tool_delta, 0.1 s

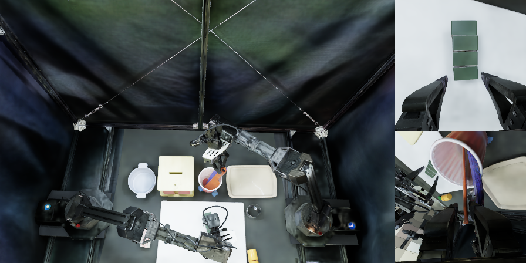R 110 1085 345, 12 80 -59, 59 42 69, 15. L 78 1224 117, -11 90 42, 96 -1 28, 56. Camera 1254, 1 90 43, 100 -1 0

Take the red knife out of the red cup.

R508504519500496502499 L503499507501501500494
